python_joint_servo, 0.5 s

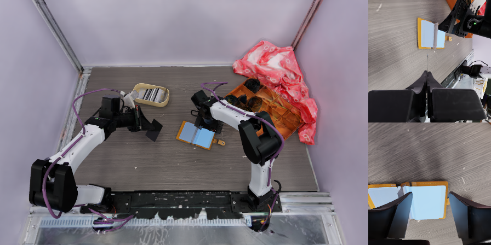R joints 31 110 76 -44 17 51, 331 -133 29, 31 -15 -94, -37 -93 3, 71. L joints -13 77 49 -18 38 -25, 285 119 148, 40 -73 -56, -24 -67 70, 1. Camera -158 -29 966, 49 1 -87, -1 -100 -2
right.servo_j([0.540, 1.925, 1.323, -0.774, 0.296, 0.889])
right.gripper.move(0.071)
left.servo_j([-0.229, 1.344, 0.855, -0.307, 0.664, -0.443])
left.gripper.move(0.001)

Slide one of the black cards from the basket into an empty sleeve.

right.servo_j([0.537, 1.890, 1.353, -0.792, 0.287, 0.868])
right.gripper.move(0.072)
left.gripper.move(0.000)
